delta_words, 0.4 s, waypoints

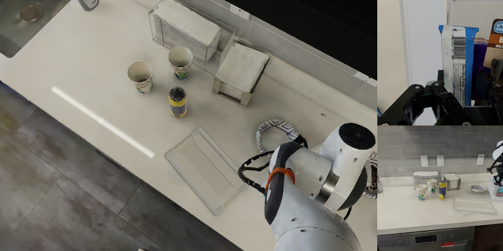R 382 865 95, 13 97 -21, -48 25 84, 48. Camera 959, 0 94 33, 100 -1 0

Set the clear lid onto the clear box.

R left 20 up 60 away 10 tipaway 0 open 1
